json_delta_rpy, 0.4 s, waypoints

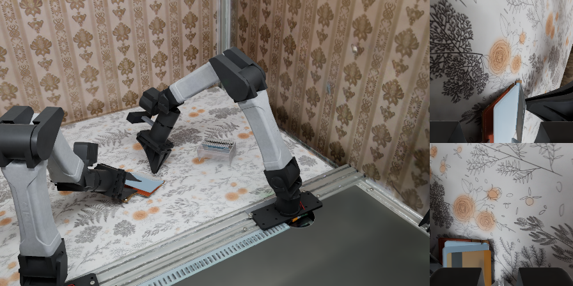R 323 -52 17, 5 49 -87, 51 -76 -40, 7. L 268 27 24, 43 -68 -60, 35 -48 80, 27. Camera -630 252 762, 74 -39 -55, -47 -88 0

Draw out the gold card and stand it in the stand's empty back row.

{"right": {"position": {"x": -0.4, "y": 7.7, "z": 12.4}, "rotation": {"roll": 2.5, "pitch": -0.2, "yaw": 0.2}, "grip": 0.11}, "left": {"position": {"x": 8.5, "y": -3.0, "z": 1.9}, "rotation": {"roll": -1.1, "pitch": -3.4, "yaw": 0.7}, "grip": 0.22}}
